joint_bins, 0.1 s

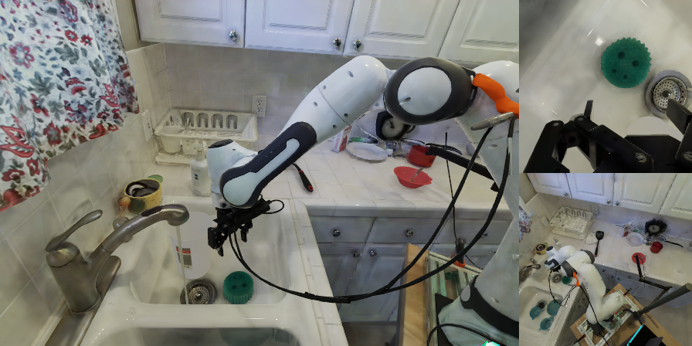R joints -10 47 16 -96 -11 132 31, 626 64 -50, -17 6 -98, 31 95 0, 88. Camera 312 532 569, 39 -76 -51, -87 -49 6

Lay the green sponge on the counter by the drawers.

130 128 126 122 135 135 145 255
